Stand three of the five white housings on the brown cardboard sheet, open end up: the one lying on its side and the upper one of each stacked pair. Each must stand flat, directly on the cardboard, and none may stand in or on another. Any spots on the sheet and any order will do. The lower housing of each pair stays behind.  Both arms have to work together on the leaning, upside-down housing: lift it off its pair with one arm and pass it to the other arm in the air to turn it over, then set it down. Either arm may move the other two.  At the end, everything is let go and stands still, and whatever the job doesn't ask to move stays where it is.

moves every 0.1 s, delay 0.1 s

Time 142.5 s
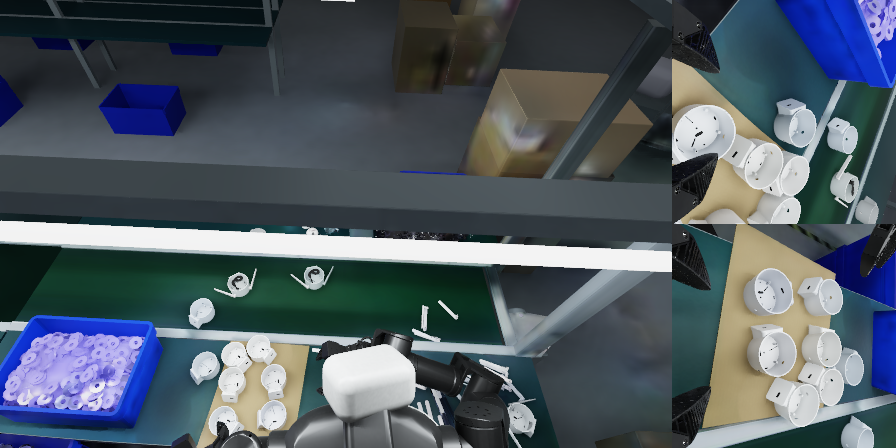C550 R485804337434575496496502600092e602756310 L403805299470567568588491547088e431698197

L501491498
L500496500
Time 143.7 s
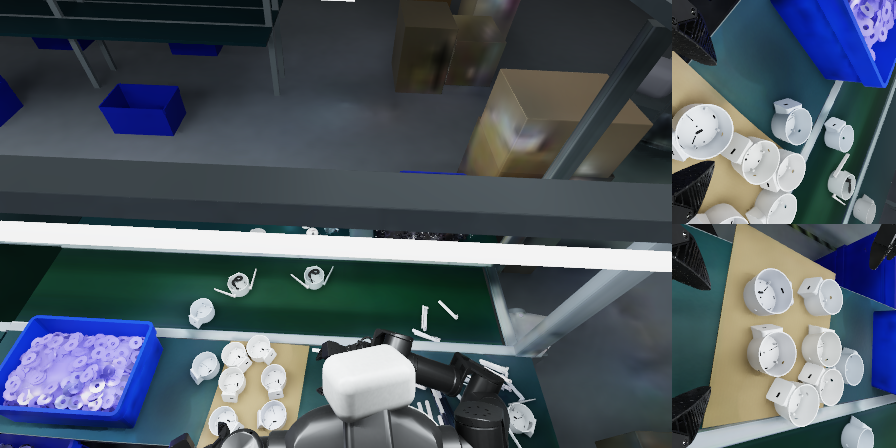C550 R485804337434575496496502600092e602756310 L404803299470568567587491548092e431695197

hold
hold
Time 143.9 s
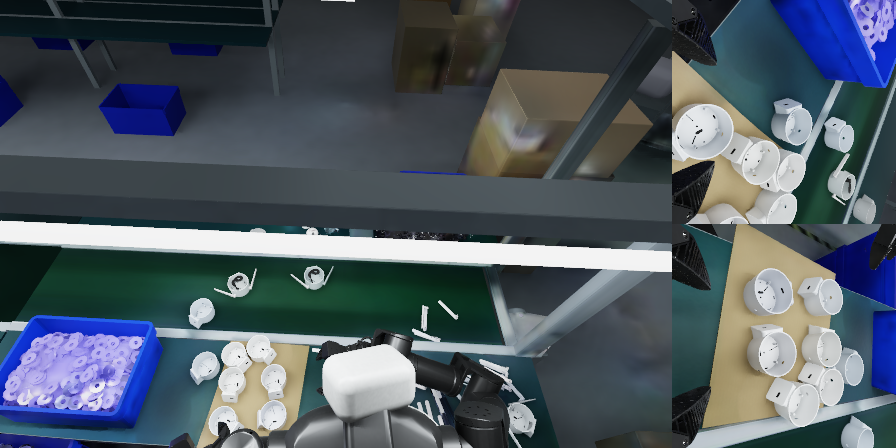C550 R485804337434575496496502600092e602756310 L404803299470568567587491548092e431695197

done
